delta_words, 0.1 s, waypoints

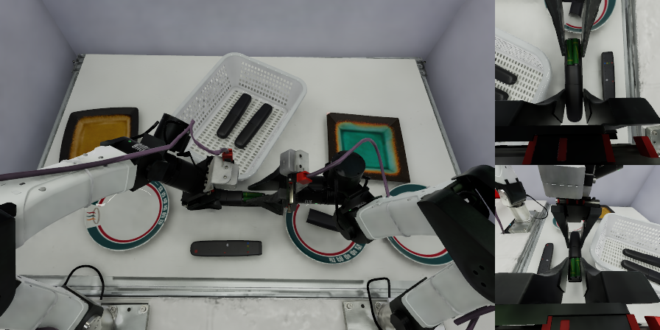R 17 588 243, -99 8 7, 7 -4 100, 24. L -58 624 251, 75 66 -5, -7 1 -100, 35. Camera 707, 1 88 47, 100 -1 0

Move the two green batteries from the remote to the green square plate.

R up 1 away 1 tipaway 1 cw 1 close 1 L left 1 near 1 tipleft 1 close 35
